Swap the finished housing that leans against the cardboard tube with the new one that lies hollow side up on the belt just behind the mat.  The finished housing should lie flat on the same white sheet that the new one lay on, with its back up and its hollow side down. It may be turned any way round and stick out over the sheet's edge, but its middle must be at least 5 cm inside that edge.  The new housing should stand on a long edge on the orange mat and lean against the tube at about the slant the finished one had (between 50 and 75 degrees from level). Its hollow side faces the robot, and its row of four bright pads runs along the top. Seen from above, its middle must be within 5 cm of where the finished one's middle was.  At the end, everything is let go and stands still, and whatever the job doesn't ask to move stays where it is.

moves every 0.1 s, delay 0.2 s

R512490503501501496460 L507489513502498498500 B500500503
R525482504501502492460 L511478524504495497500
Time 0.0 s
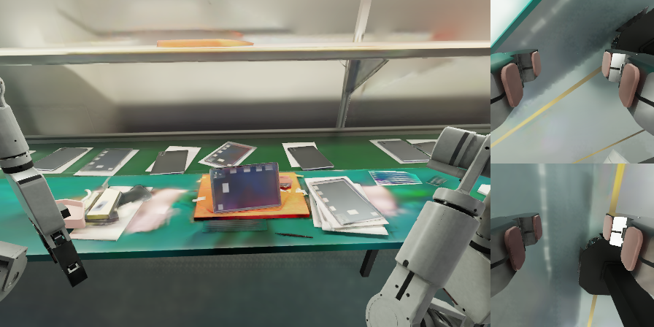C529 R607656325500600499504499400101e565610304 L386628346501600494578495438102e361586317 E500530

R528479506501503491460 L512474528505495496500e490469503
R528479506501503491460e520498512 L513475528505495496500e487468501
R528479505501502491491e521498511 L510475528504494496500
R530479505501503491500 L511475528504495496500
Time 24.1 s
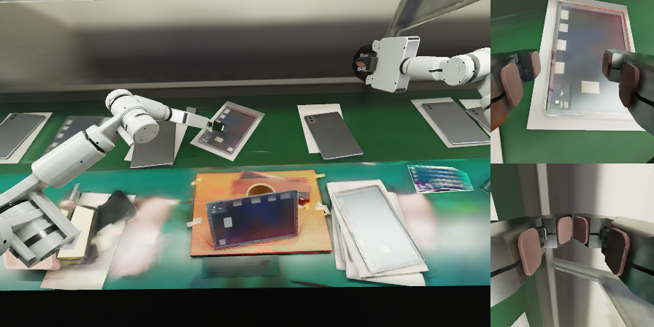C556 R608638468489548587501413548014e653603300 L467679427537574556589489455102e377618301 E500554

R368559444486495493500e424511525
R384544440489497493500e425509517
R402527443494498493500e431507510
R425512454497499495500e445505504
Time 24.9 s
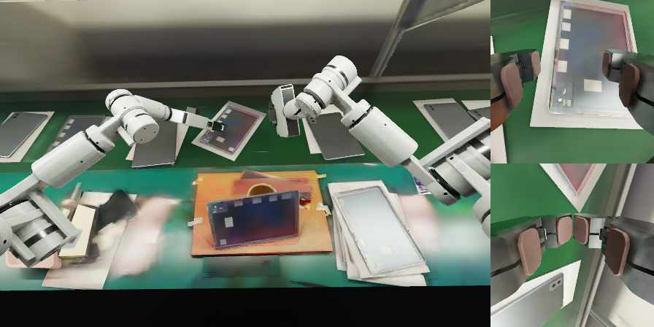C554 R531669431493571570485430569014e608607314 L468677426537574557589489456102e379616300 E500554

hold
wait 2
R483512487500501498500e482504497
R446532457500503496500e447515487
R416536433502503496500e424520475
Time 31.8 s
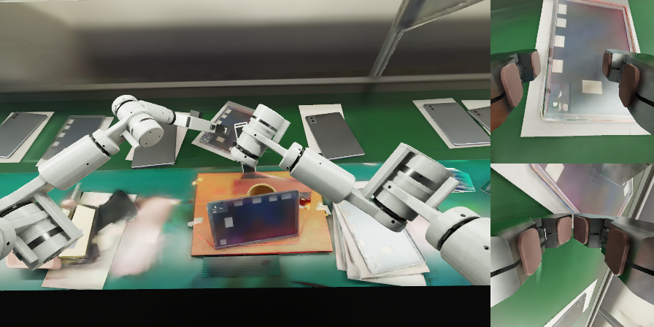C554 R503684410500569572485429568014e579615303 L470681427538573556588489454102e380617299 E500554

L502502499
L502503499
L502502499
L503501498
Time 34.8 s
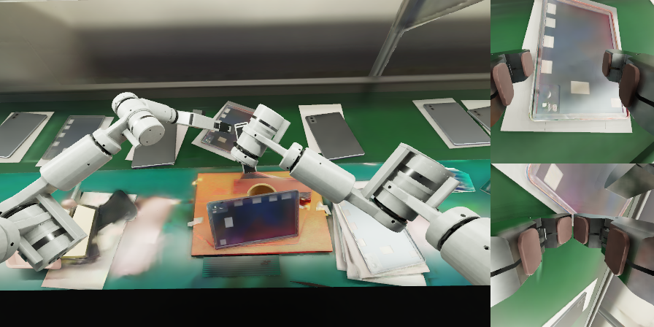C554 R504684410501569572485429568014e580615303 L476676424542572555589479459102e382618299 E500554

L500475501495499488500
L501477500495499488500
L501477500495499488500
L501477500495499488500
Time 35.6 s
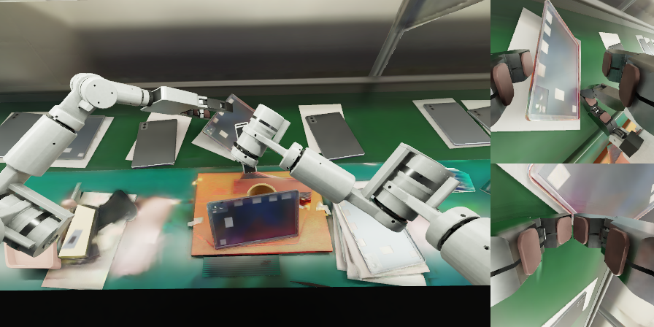C554 R504685410501569572485429568014e580615303 L477655424567558546574444464102e373613300 E500554

L504481498494499488500
L505482497494499488500
L506483496494499488500
L507484496494499488500
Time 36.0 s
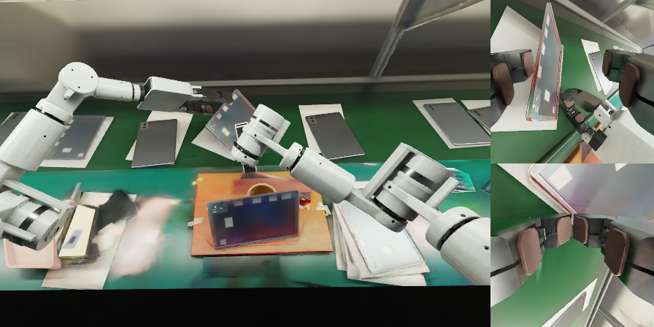C554 R504685410501569572485429568014e580615303 L479645424576549543563429469102e373612300 E500554

L508486495495499489500
L509487496495499489500
L510488496495500488500
L508490496495500489500
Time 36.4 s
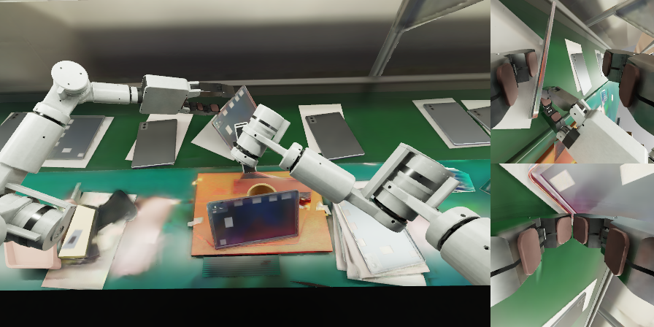C554 R503684410500569572485429568014e580615303 L483639421584538539549416477102e374614299 E500554

L507493496495500491500
L506495497495500490500
L505496498495500489500
L502499500495500490500
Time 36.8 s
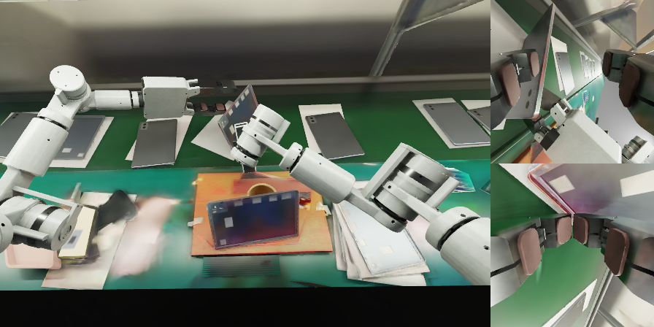C554 R503684410500569572485429568014e580615303 L487636419589527537534408483102e377617298 E500554

L499501501495499490500
L498502501496499493500
L499500502497500495500
L499501501498500495500
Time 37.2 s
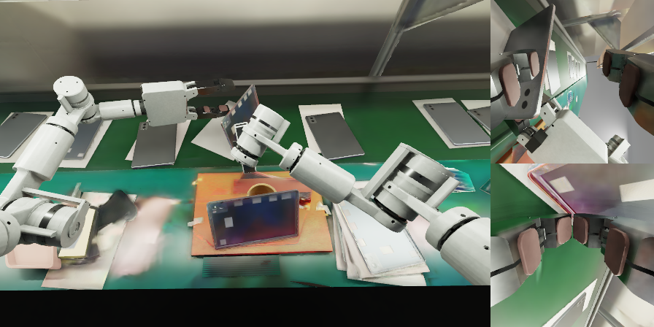C554 R503684410500569572485429568014e580615303 L488635419592515536520403490102e381618298 E500554

L498500502498500496500
L498501501498500496500
L498500501498500495500
L499500501498500496500
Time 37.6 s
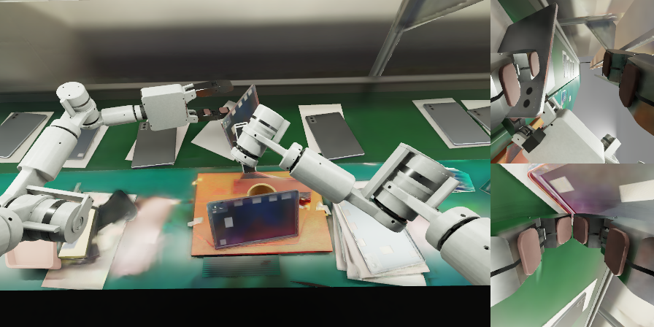C554 R503684410500569572485429568014e580615303 L487636419593510535513401494102e383617299 E500554

hold
hold
hold
hold
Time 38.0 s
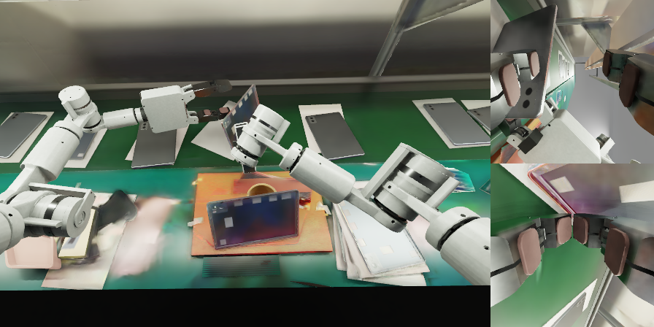C554 R503684410500569572485429568014e580615303 L487637419593507535509400496102e384616300 E500554

L502503498503500506500
L504506497506500512500
Re495510489 L506509495507501514500
Re493512486 L505509496507501514500
R498502498 L506508496506500513500
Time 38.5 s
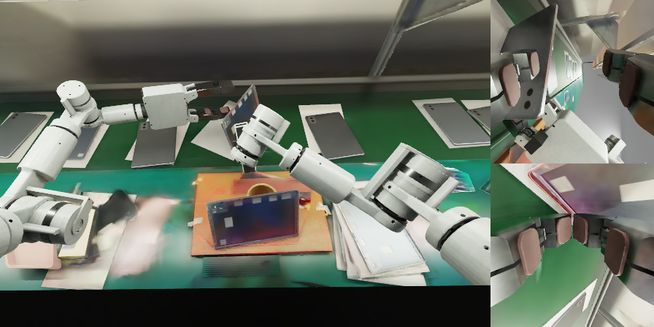C554 R503684411500569573485428568014e579616302 L488637419592515536520402491102e382618298 E500554

L506508496506500513500
R501498501 L506510496507500513500
Re495508489 L506509496507500513500
Re495508489 L506510496506501513500
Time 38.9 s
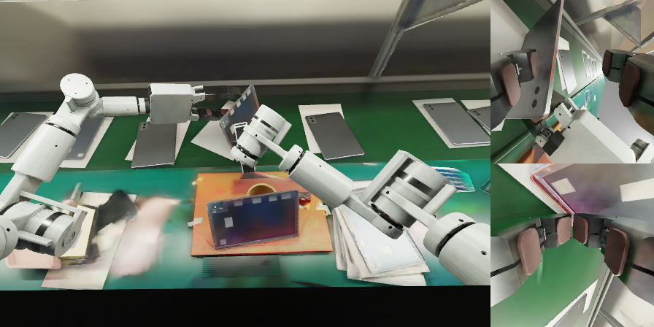C554 R502684410500569572485429568014e578618300 L490641418587530538539410482102e379619296 E500554

L507509496506501513500
L505510497506500512483
L502512499506500511483
L501510499504500508500
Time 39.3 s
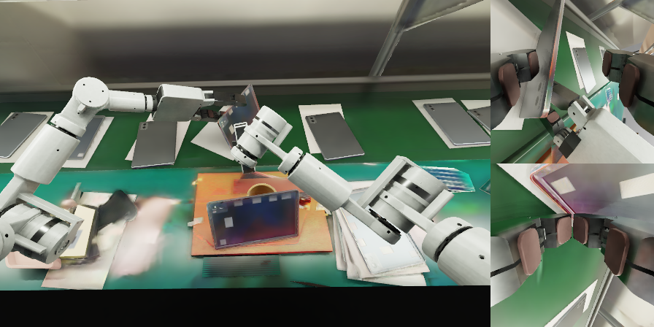C554 R502684410500569572485429568014e577619298 L493646416580544541556421474091e377619296 E500554

L500510500504500508484
L500512499505500510486
Re497504494 L500510499504501508500
Re497505493 L499510500504501508484
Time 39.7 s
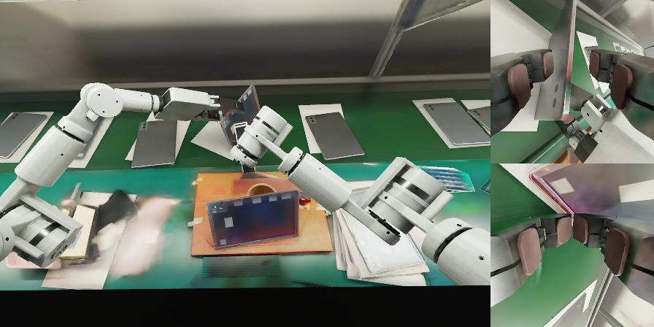C554 R502684410500569572485428568014e577620297 L492651417573552545567433469068e378619297 E500554

L499512501505500511486
L500509500504500508500
L498506501504500508485
L495505503506500512485
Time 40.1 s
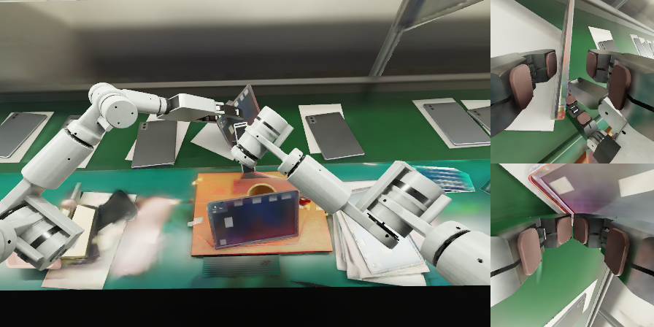C554 R502684410500569572485428568014e576621296 L492656416565559548576445465055e379619297 E500554

L494504503504500507489
L494503503501500501484
L495502503
L495502503
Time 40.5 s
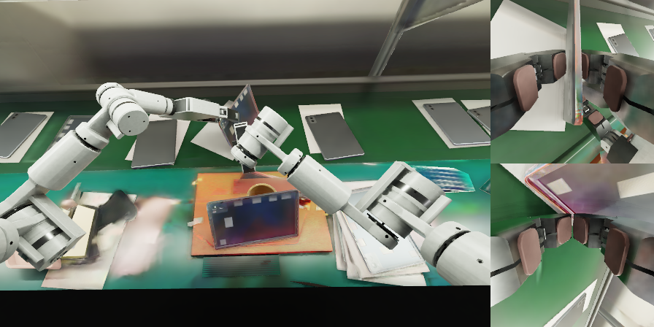C554 R502684410500569572485428568014e576621296 L491658417558563551581456462023e381619298 E500554

L497501501500500500493
L500500500500500500492
L500500500499500500508
hold
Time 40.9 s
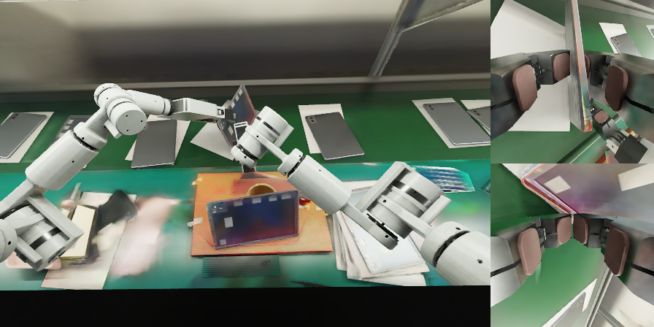C554 R503684410500569573485428568014e576621296 L489660418558563551581456462014e380619298 E500554

hold
L500500500500500500506
hold
hold
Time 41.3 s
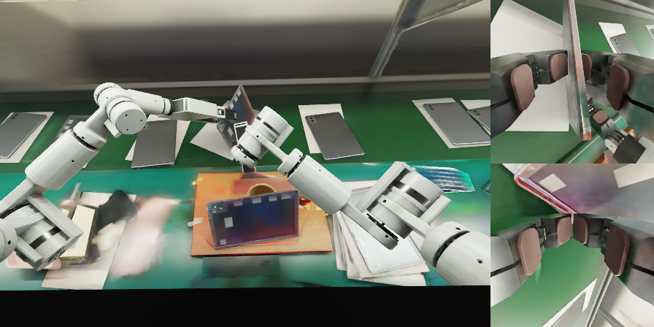C554 R503684410500569573485428568014e576621296 L489659418559563551581456462015e380619298 E500554

hold
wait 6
R509480493495499504520 L492481500
R517460487490497507520 L483464500
R517451486489497509528 L480458496
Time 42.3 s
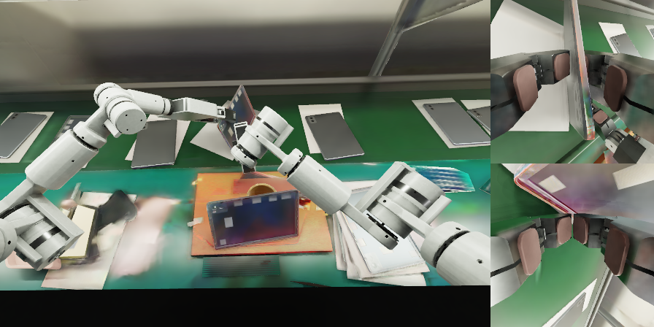C554 R502683409498570571485430570021e577620296 L488659417559564550581456462015e379618298 E500554

R519454481487498509522e515488514 L479458490
R515454477487497509529e509486513 L479460487
R513456474487497510523 L479460486
R512457473486497510531 L479461485
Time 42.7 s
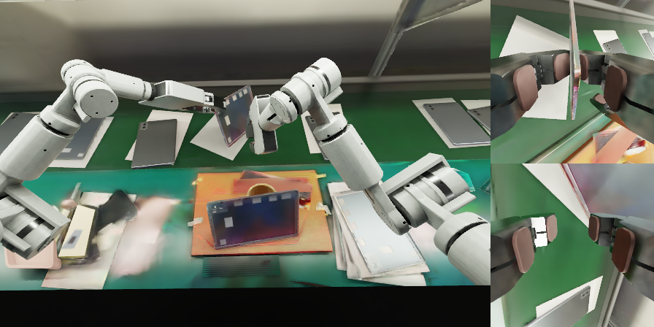C554 R510665400487582556489443581064e585616303 L480642414559563550581456462015e372612300 E500554

R513456474486497509523 L479461486
R508473487493498505507 L488477493
R503493500e497499499 L496493500
Re495502497
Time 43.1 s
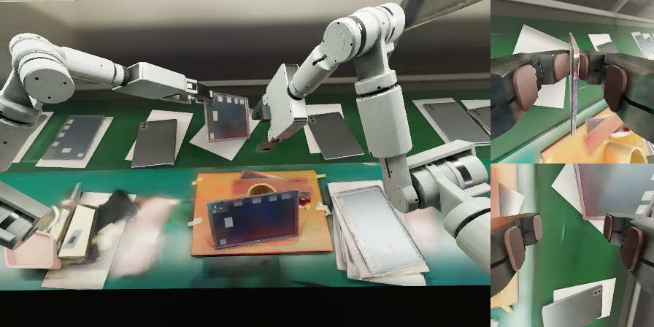C554 R515647389473588538491458590101e588608310 L472626408559563551581456462015e365607301 E500554

R499500498
hold
hold
hold
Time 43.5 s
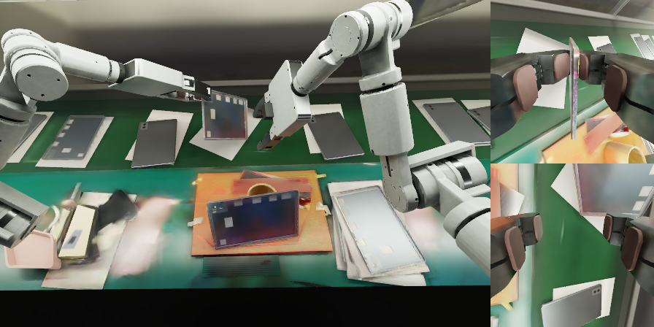C554 R515647389473588538491458591101e587608310 L471625408559563551581456462015e364606301 E500554

L494500502e500500499
L478500507500499502500e499500499
L457499513500497504500e497498499
L439498514499497505500e496497499
L427497511498498505500e495496499
L422496503497500504500e495495498
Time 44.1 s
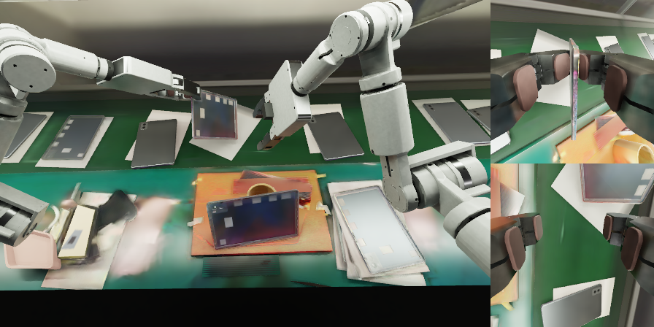C554 R515647389473588538491458591101e587608310 L458626411555566552584459463015e364606300 E500554

L422494494497502502500e495496498
L428492485497503500500e495497497
L437491476498505498500e495497497
L449490469499508496500e497498497
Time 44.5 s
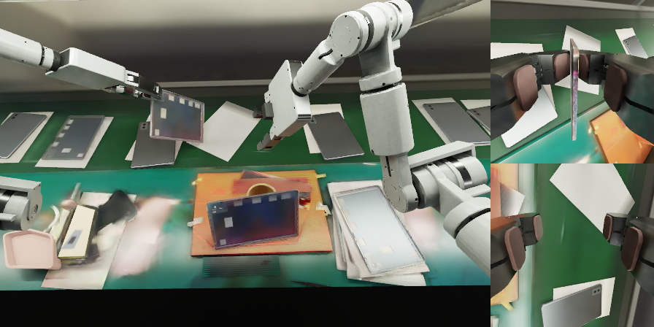C554 R515647389473588538491458591101e587608310 L426625409552571547585462463015e362605299 E500554

L460488467501509494500e498498498
L471488467502509494500e498499498
L479488472503508494500e499499498
L486490478503506495500e499499499
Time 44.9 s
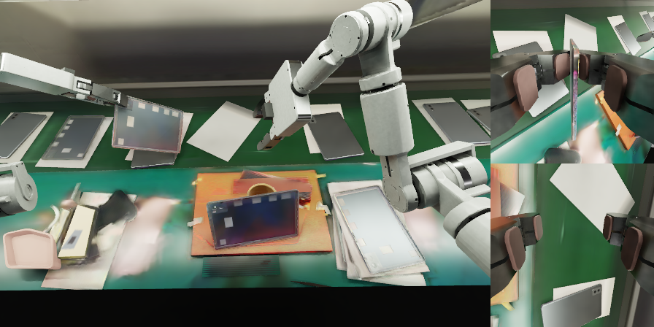C554 R515647389473588538491458591101e587608310 L405622395562568540577458452015e360604298 E500554

L492494487502503497500e500500499
L497498496e500499500
hold
hold
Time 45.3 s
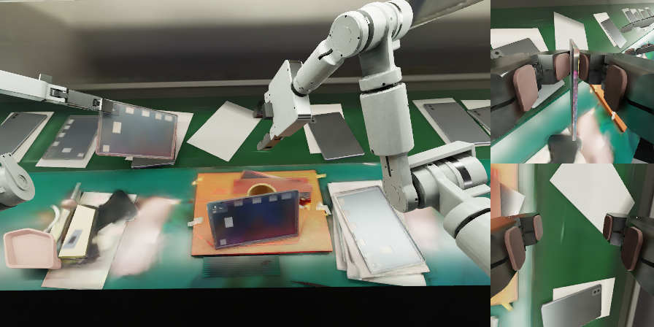C554 R515647389473588538491458591101e587608310 L400619386568563537571455445015e360604298 E500554

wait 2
R496498489497500503500e500500500
R486493460489500509500e502500500
R479484428481498514500e503500500
R482473410477495517500e504501499
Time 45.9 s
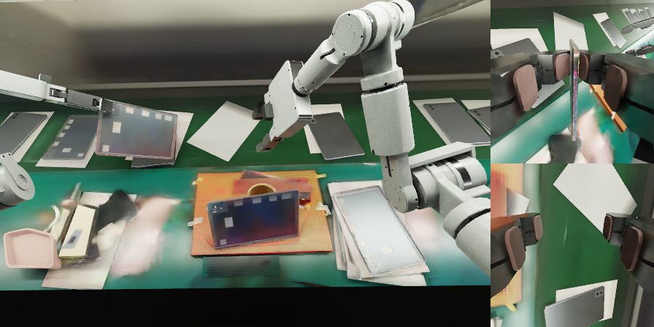C554 R513646384469589533492463592101e588608310 L400619386569563537570455445015e360604298 E500554

R491466409477494516500e505502499
R500466424482494512500e504500500
R503477454490495507500e503500500
R502491485496498503500e501500500
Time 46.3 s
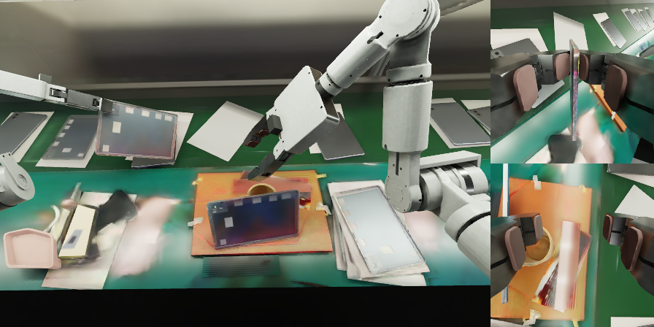C554 R508635346449586501490493599101e589609309 L400619386569563537570455445015e360604298 E500554

R501499499
hold
hold
hold
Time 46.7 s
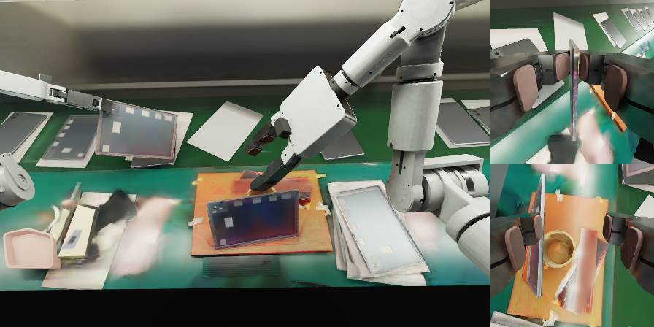C554 R509631339445583494488499599101e590610308 L400619386569563537570455445015e360604298 E500554

R496505478496498502500e499511492
R491512436487495507500e499530476
R492511431486494508500e500533472
R497507465493497504500e500518485
R500502494
hold
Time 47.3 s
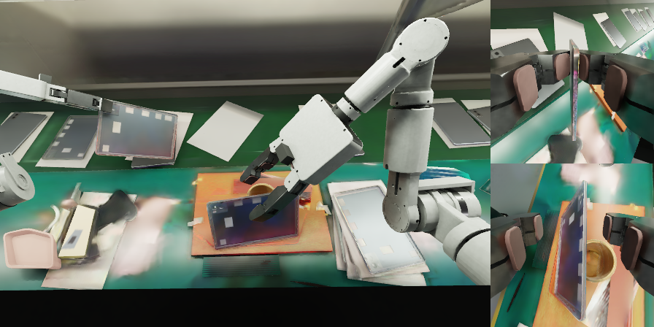C554 R507635318440577478481513597101e590618302 L400619387569563537570455445015e360604298 E500554

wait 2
R500504499
R500509498
R500511498
R500512499
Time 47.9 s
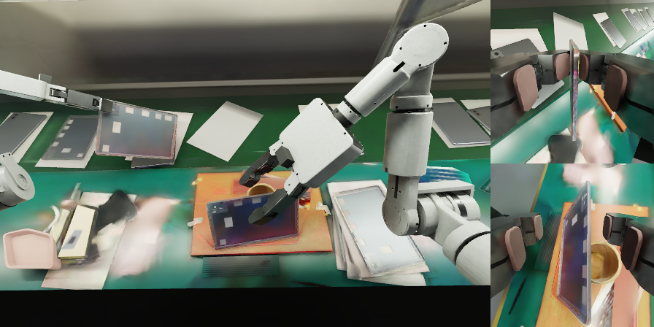C554 R507636317439576478481513597101e590620300 L400619386569563537570455445015e360604298 E500554

R500512498
R501511498
R501511498
R500511498
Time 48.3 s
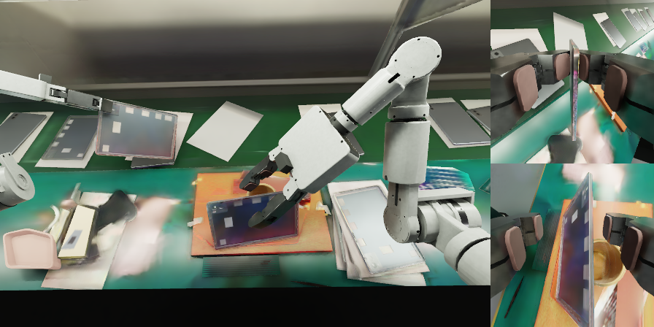C554 R507640316439576478481513597101e591623298 L400619386569563537570455445015e360604298 E500554

R501508495500500501486
R502506492500500501486
R502505491500500500483
R502505490500500500487
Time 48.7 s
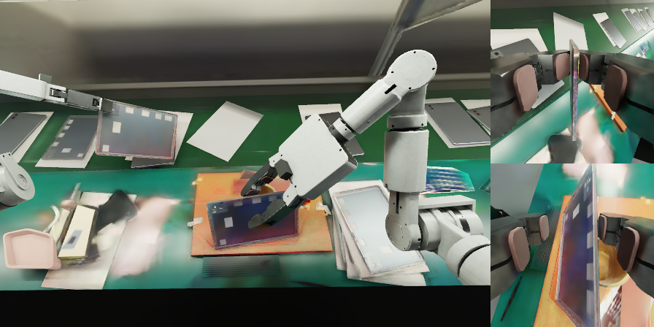C554 R507645315439576478481513597083e593626295 L400619386569563537570455445015e360604298 E500554

R501505490500500500489
R501505490499500500484
R502504491499500500482
R502504491500500500487
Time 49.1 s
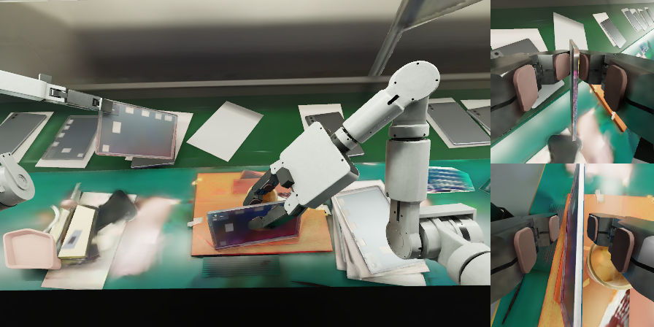C554 R508647311438576478481513597050e593629291 L400619386569563537570455445015e360604298 E500554

R501508494
R501511497500500500487
R501507498500500500489
hold
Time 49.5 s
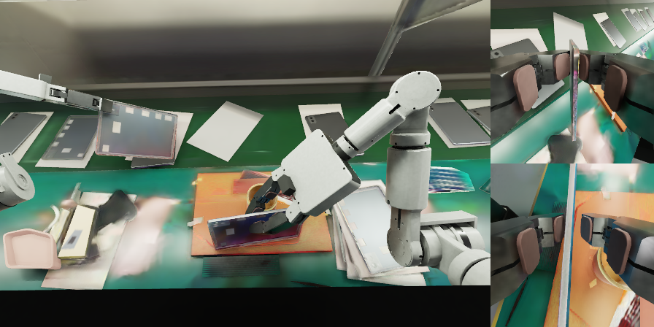C554 R509650308438575478481513597027e594632288 L400619386569563537570455445015e360604298 E500554

R500500500500500499494
R500499500500500499493
R500499500500500500505
hold
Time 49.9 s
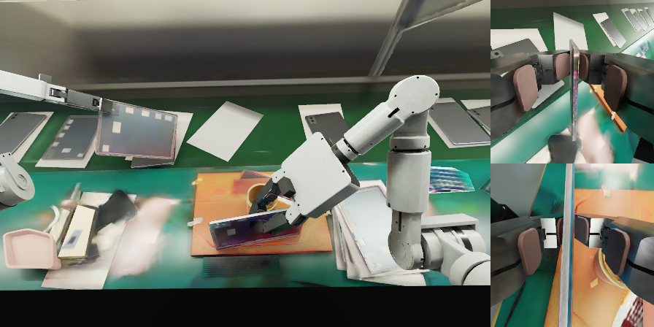C554 R509651308438576478482513597016e595632287 L400619386569563537570455445015e360604298 E500554

hold
hold
hold
hold
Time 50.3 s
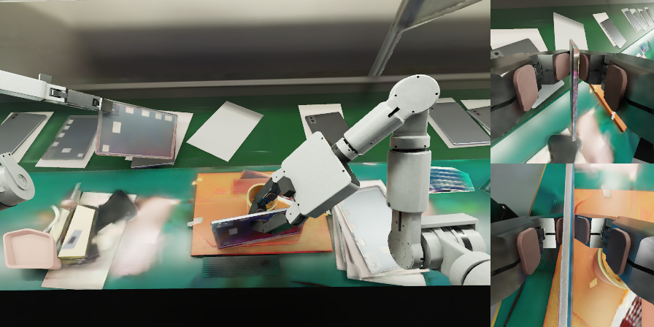C554 R509651308438576478481513597015e594631288 L400619386569563537570455445015e360604298 E500554

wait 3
R504479501
R509457502501500500500
R520455504504499501500
R530460504506500502500
R534462505506501501500
R534462506506500501500
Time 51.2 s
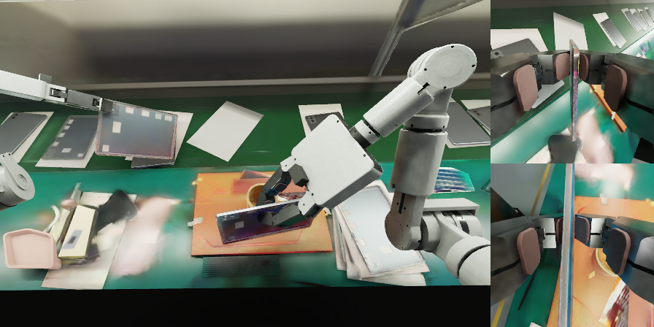C554 R515636308438576479480510597015e593624296 L400619386569563537570455445015e360604298 E500554

R529462515508500501500e524472527
R524462524510500502500e530470527
R521465533511501502500
R515465536512501502500
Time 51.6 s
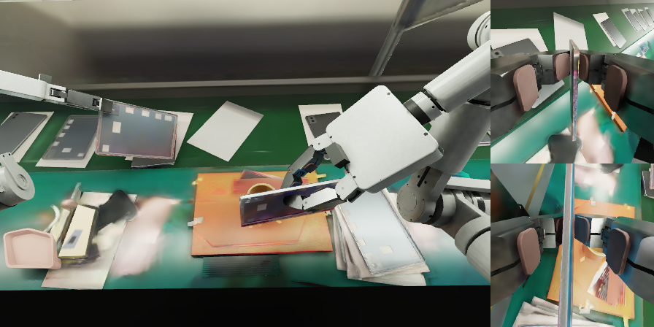C554 R528619312436576488480499598015e599614306 L400619386569563537570455445015e360604298 E500554

R508480521507500501500
R502495505e509495503
Re507499501
hold
